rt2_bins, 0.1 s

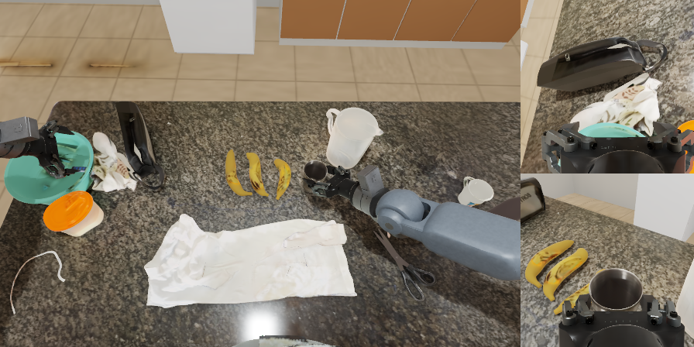R 553 -125 92, 64 51 -57, 62 -78 -1, 66. L 564 536 185, 43 -15 -89, -89 -22 -39, 103. Camera 109 31 889, 49 0 -87, 0 -100 0

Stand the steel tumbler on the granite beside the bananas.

0 128 128 125 128 128 128 127 128 128 128 128 128 128 0
